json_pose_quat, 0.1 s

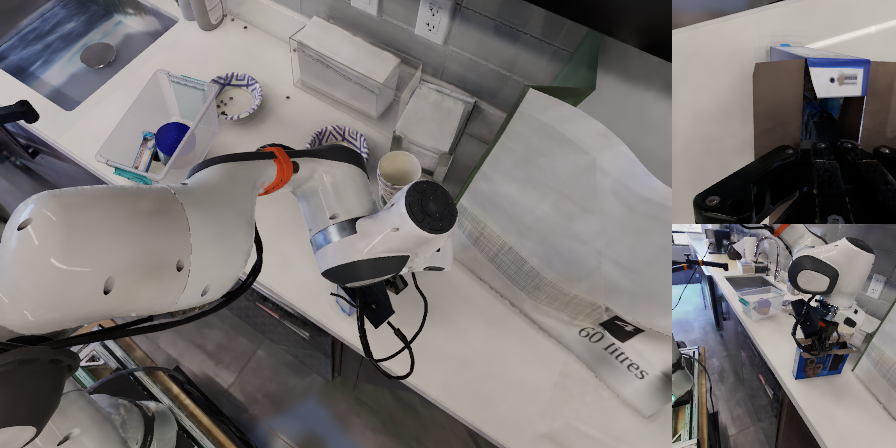R 486 -146 129, 1 20 -98, 14 97 20, 2. Camera 201 -308 949, 35 29 -89, 66 -75 1
{"arm": {"position": [0.486, -0.146, 0.129], "rotation": [0.000, -0.071, -0.992, -0.103], "gripper": 0.002}}

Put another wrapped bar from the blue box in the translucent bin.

{"arm": {"position": [0.488, -0.145, 0.130], "rotation": [0.001, -0.068, -0.992, -0.102], "gripper": 0.000}}
